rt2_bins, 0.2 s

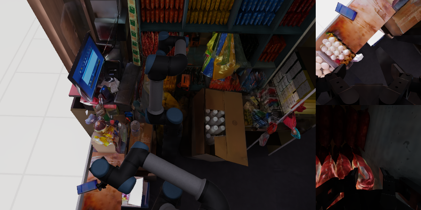R 24 -938 632, -37 -90 -21, -92 33 21, 41. L 337 237 658, 2 -1 -100, -65 -76 -1, 85. Camera 77 434 1805, 3 -51 -86, -100 -7 0

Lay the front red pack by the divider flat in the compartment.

0 128 128 123 128 128 128 133 128 128 128 128 128 128 0
